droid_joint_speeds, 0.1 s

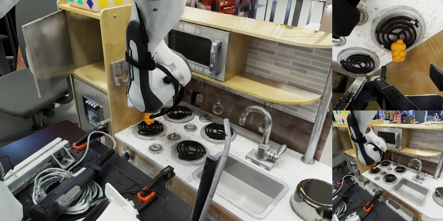R joints -14 52 17 -110 -96 192 44, 583 208 141, 33 40 -86, -75 66 2, 67. Camera -10 -490 650, 60 62 -51, 72 -70 0

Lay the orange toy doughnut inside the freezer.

[-0.09, 0.28, 0.18, 0.24, -0.17, -0.15, 0.01, 0.25]
